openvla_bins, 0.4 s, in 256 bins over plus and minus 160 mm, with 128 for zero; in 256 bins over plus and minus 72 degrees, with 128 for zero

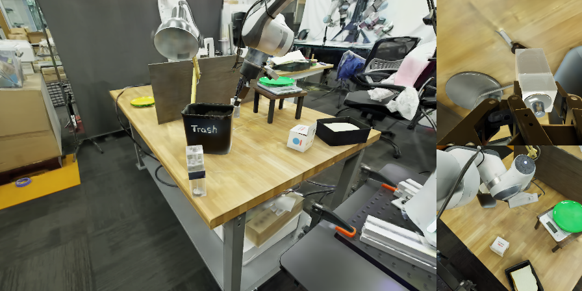R 78 -186 922, -36 82 45, 3 49 -87, 38. Camera 445, -2 -87 -49

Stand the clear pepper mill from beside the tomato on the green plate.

128 128 128 128 128 128 0
